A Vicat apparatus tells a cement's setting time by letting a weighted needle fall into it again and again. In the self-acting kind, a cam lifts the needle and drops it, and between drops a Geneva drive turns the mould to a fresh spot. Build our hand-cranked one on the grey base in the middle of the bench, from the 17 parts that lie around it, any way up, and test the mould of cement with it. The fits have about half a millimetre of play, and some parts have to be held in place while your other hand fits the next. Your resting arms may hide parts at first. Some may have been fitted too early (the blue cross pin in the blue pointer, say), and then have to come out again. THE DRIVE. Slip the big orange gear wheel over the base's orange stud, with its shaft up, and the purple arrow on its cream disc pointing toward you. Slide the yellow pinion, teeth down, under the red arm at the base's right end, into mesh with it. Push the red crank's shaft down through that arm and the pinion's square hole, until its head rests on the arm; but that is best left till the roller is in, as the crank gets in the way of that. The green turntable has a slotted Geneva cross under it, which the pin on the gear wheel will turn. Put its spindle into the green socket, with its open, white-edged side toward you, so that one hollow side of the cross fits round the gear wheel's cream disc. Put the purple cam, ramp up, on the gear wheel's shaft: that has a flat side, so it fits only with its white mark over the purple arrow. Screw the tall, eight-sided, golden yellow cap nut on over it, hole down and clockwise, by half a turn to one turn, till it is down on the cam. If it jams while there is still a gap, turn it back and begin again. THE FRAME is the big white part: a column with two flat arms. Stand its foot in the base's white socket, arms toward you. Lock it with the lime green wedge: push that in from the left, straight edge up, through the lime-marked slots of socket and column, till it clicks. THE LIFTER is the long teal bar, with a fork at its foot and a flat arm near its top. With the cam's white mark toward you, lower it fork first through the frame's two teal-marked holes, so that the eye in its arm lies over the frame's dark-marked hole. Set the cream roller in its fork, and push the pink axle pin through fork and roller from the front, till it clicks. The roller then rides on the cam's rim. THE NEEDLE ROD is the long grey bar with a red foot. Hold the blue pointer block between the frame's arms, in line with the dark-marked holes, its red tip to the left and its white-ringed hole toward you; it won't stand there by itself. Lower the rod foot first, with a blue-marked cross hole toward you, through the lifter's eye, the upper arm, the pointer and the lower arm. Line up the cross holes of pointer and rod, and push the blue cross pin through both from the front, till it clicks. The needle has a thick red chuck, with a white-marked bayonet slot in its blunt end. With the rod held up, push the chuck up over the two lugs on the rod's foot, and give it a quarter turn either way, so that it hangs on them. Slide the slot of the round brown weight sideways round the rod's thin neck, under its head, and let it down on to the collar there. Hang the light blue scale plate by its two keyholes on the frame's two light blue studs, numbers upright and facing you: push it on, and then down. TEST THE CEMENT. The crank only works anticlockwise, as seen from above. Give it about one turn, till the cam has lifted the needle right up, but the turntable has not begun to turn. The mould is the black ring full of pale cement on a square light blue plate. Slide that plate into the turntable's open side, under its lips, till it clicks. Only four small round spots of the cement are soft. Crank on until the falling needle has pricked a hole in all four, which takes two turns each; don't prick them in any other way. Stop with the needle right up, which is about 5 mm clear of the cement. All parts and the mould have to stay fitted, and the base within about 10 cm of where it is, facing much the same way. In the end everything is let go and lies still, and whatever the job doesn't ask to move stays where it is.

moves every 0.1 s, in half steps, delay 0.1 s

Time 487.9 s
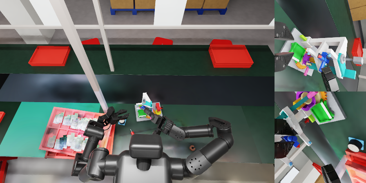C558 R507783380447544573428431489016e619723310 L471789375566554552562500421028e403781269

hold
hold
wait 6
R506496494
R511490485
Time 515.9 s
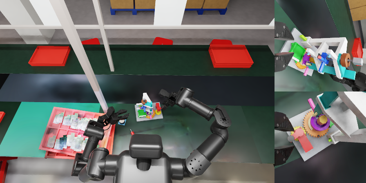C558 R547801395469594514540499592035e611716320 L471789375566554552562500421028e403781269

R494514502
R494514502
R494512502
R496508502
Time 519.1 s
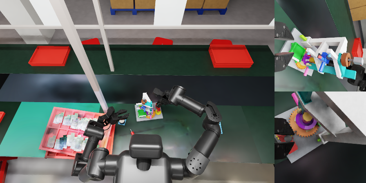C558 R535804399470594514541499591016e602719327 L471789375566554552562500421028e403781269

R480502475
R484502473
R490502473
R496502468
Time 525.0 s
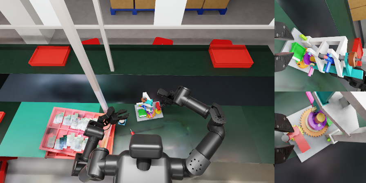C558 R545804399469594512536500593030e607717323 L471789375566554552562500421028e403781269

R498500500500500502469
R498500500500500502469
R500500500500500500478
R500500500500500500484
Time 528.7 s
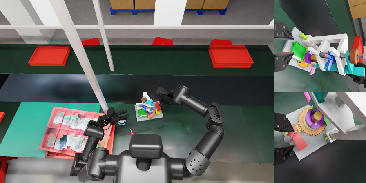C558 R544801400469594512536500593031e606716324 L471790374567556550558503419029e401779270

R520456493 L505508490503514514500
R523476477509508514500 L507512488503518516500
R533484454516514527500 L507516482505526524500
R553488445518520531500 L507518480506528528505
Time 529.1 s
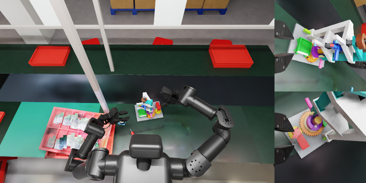C558 R546794398464592517538498592031e613714318 L472792372566562543548511413033e394774274

R549490441516520529500 L509518477506528526505
R546490439516520529500 L509518477506528526507
R547490441516520529500 L507518478506528528505
R548494439516518529500 L507518480506530528500
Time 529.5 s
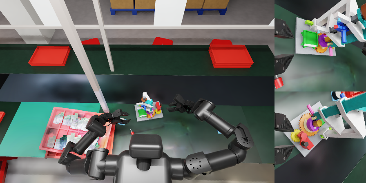C558 R557789386447576537553496585031e630716289 L473796367559574533523523406038e386764282

R548496437516518529500 L509516477506530526500
R550498437514520527500 L509518477506528526500
R548498437514520527500 L509518477506528528500
R530504460507512516500 L509516477506530528500
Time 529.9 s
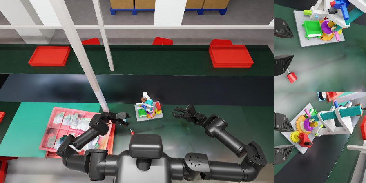C558 R565785375438557554564498577031e634714266 L474799363549583525498529404040e383757291

R515512481498506504500 L509516477506530526500
L509516477506528526500
L507518478504528526500
L511518477504530526500
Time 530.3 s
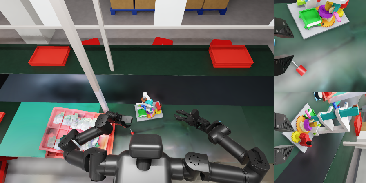C558 R568786372437553557567500574031e634712260 L476802359537591519473530409040e385754300

L507518480506528528500
L509518477506528526500
L509518477504530526500
L507518478504530526500
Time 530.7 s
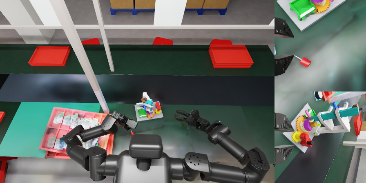C558 R568786372438553557567500574031e634712260 L477805355524596517452527417040e388754306

L507516480506528526500
L507518480506528528500e527486543
L507518478506528528500e529480546
L503516482506526526500
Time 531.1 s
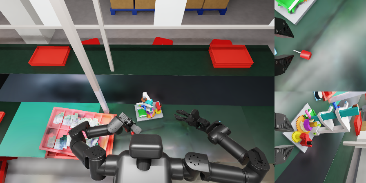C558 R568786372438553557567500574031e634712260 L478809350507598518429517432040e395753315

L503514484503522520500
L503512488503518516500
L502506494503510510500e512476525
L502506494501510510500e512468531
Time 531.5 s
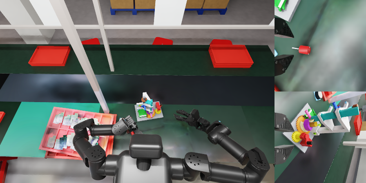C558 R568786372438553557567500574031e634712260 L479812347496598521418509443040e400752320

L500506494503514514500
L501510490503516516500
L501510490503514514500
L500504494502506506500e511478519
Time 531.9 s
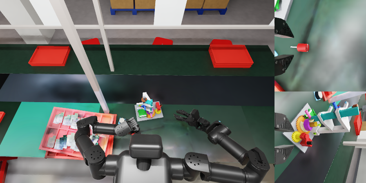C558 R568786372438553557567500574031e634712260 L480813345490597523413502451040e403748325

Le503476514
hold
hold
hold
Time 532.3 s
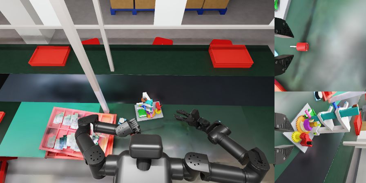C558 R568786372438553557567500574031e634712260 L479813345488596524412501452040e404746327

hold
L500508500
L500516500
L500534500498500502500e507492510
L500548498e511492511
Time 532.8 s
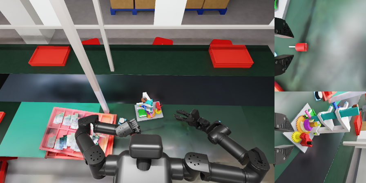C558 R568786372438553557567500574031e634712260 L480814345489596524412502452040e404746327

L494546504
L494542504
L494536504
L494532504
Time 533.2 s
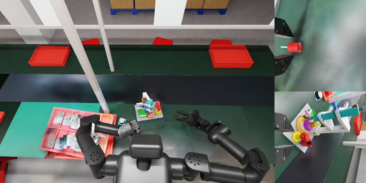C558 R568786372438553557567500574031e634712260 L480824346488596524412501453040e406746328

L496520502e504492508
L498508500e504488508
L500498504500502502460
L500500500500502500460
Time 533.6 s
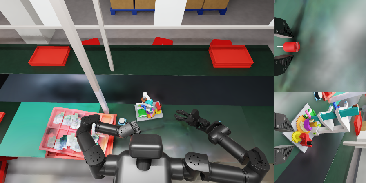C558 R568786372438553557567500574031e634712260 L479827346488597523412500453035e406745329

L498500500500500500471
L498500500500500500477
L500500500500500500477
L500500500500500500477
L500494500
L500490500
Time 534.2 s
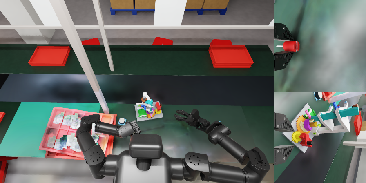C558 R568786372438553557567500574031e634712260 L479827346488597523412500453024e406745329

L500474502
L500460502
L502448504e499460516
L502444504e499454518
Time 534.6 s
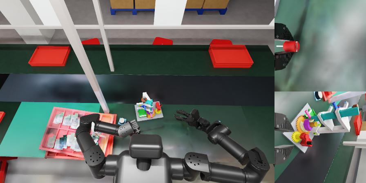C558 R568786372438553557567500574031e634712260 L479822345488597522412500453024e406743330

L502464508
L502488504
hold
hold
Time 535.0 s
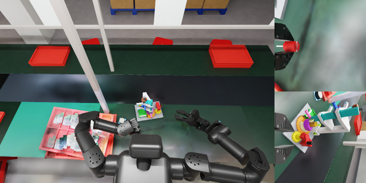C558 R568786372438553557567500574031e634712260 L479816346488597523412500453024e406738332

L504498506502496496490
L507496512502492492490
L515496523503484484490
L522494533507478476490e487500491
L524492537506474474490e485504489
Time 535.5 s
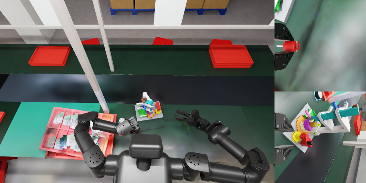C558 R568786372438553557567500574031e634712260 L481816349495597524416509446024e404739330

L522490537506474474490
L524492537506472472490
L524492537506472472490
L526492537506472472490
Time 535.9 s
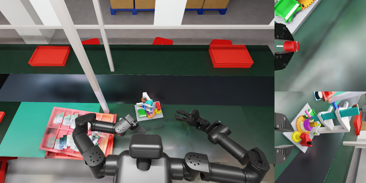C558 R568786372438553557567500574031e634712260 L486814356507596529430525433024e401741328

L524492537506472474490
L524492535506474474490
L524492535506474472490
L520494533506472472490
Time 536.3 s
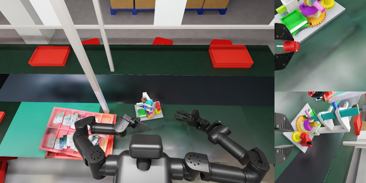C558 R568786372438553557567500574031e634712260 L492812365521590537454543422024e400748323

L520494531504472472490
L520496527504472472490
L520496529506472472490
L517498523506472472490
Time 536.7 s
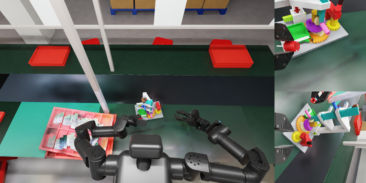C558 R568786372438553557567500574031e634712260 L496811372530583547480554418024e401757317

L515496521506472472490
L513498517504474472490
L513500515504474472490
L509500515504472472490
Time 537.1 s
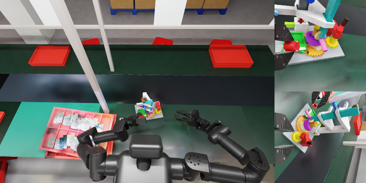C558 R568786372438553557567500574031e634712260 L499810377535575556505559419024e403767309

L509502512504472472490e534562424
L505502512504472472490e537560418
L504508508504472472490
L501506510504472472490
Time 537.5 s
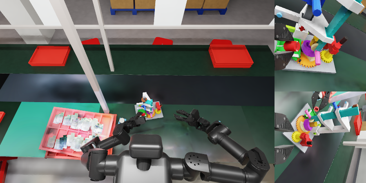C558 R568786372438553557567500574031e634712260 L501809380538562569536558427024e411780293

L502508508504472472490
L501506510504470472490
L502510508502472472490
L501508510504472472490
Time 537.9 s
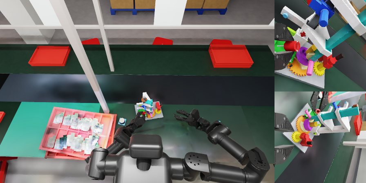C558 R568786372438553557567500574031e634712260 L503808382535552578558553438024e419787278

L499508510504472474490
L500510508504472474490
L501508510504472472490
L500512508504472472490e532502470
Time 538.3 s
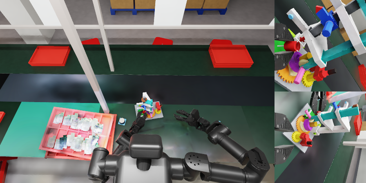C558 R568786372438553557567500574031e634712260 L504808385528540587581539456024e432790264

L499510510504472474490e523500483
L503508510505474476490
L505506510504474474490
L503506510506472474490e530500496
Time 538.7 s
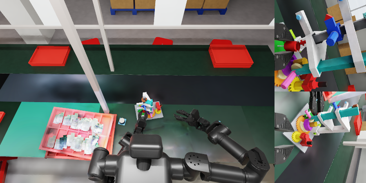C558 R568786372438553557567500574031e634712260 L505809388517532593594522475024e440791259

L503506510506472474490e521502509
L509504510506476474490
L511504509506474472490
L504508504501484484490e511502517
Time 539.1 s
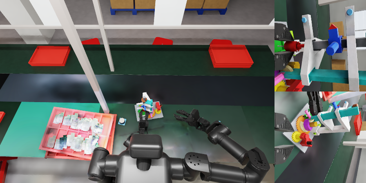C558 R568786372438553557567500574031e634712260 L505808390503525597600502496024e446790259

L506506502e497502512
hold
hold
hold
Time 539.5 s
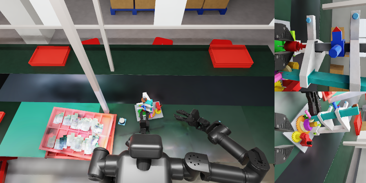C558 R568786372438553557567500574031e634712260 L505809390500525597600498500024e448791261

L502498496498494500490
L502496492496488500490
L506496492494488500490e499502520
L506496492494488500490e496502526
L506488496498494500490
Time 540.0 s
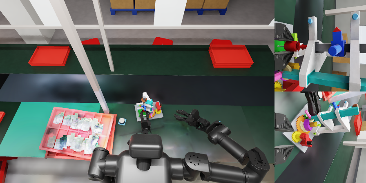C558 R568786372438553557567500574031e634712260 L505810389493528596600499508024e449791262

L506486500
L498488500e475502525
L498484500e466504534
L502478504
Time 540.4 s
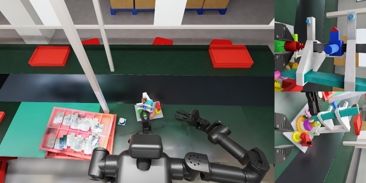C558 R568786372438553557567500574031e634712260 L505808388490530595599499511024e447791266

L504478502
L500486502e485500517
L500492502e485500517
L500490504
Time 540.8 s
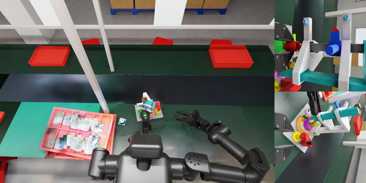C558 R568786372438553557567500574031e634712260 L506806388490530595599499510024e443791270

L500492502
L500492502
L500492502
L500492502
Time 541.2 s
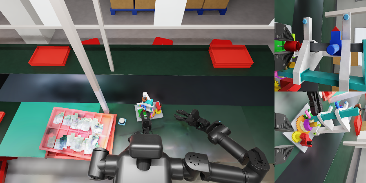C558 R568786372438553557567500574031e634712260 L506806388491530595599499510024e443791270

L500494502
L500494502
L500496500
hold
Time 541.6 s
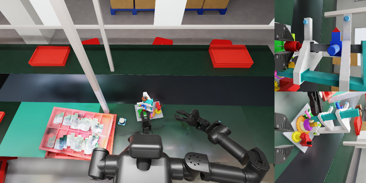C558 R568786372438553557567500574032e634712260 L506806388491529595599499510024e443791271

hold
L500492500
L500484500
L500480502e478498527
L500474502e474498536
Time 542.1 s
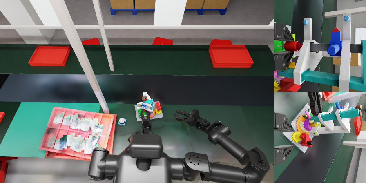C558 R568786372438553557567500574032e634712260 L506806388490531595599500510024e442791271

L502474506
L502474506
L502476506
L500476506
